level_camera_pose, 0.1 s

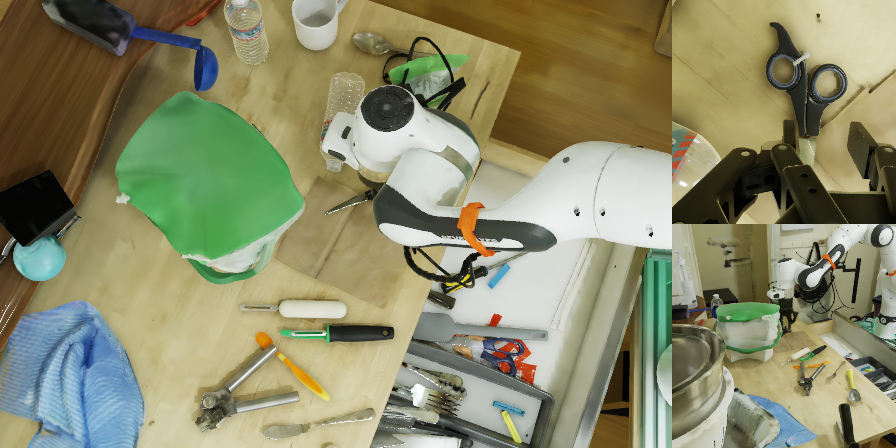R 53 1272 394, -1 100 -1, 34 -1 -94, 42. Camera 1310, -1 97 25, 100 1 0
R513818349499600499534499406042

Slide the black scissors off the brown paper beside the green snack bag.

R512819350501600500534500406042
